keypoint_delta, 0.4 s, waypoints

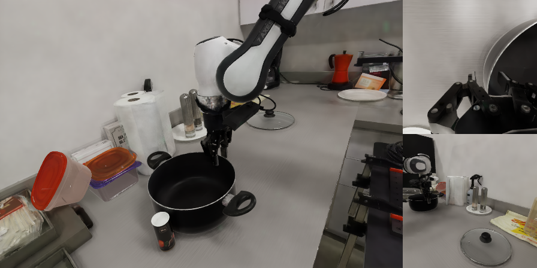R 17 344 518, 1 100 -1, -63 0 -78, 43. Camera 437, -5 44 90, 99 12 0

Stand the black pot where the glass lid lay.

R494508506495500498502500505
